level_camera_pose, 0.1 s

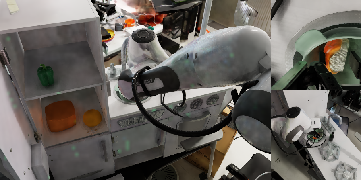R 7 667 727, -4 95 32, -82 14 -55, 40. Camera 737, 0 67 74, 100 0 0
R502667432496595532418514445040

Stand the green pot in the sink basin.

R501669431490596527417507445041
